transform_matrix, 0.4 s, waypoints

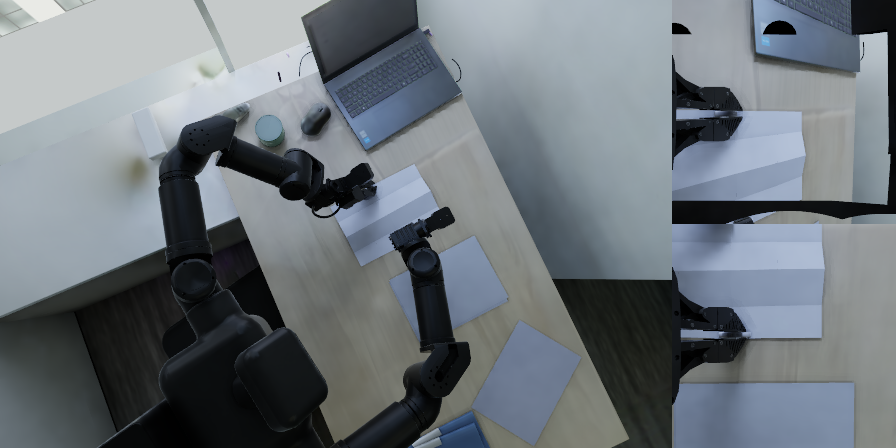R 486 50 15, 9 -1 -100, -11 -99 0, 9. L 489 247 22, 56 -7 -82, -12 -99 0, 9. Camera 254 87 1375, 6 9 -99, 83 -56 0
right matrix: 0.989 -0.113 0.094 0.486 -0.112 -0.994 -0.012 0.050 0.095 0.001 -0.996 0.015; gripper: 0.009
left matrix: 0.817 -0.118 0.564 0.489 -0.096 -0.993 -0.068 0.247 0.568 0.002 -0.823 0.022; gripper: 0.009

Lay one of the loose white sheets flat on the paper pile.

right matrix: 0.990 -0.113 0.089 0.486 -0.113 -0.994 -0.008 0.049 0.089 -0.003 -0.996 0.022; gripper: 0.000
left matrix: 0.816 -0.119 0.565 0.489 -0.098 -0.993 -0.069 0.246 0.570 0.001 -0.822 0.030; gripper: 0.000
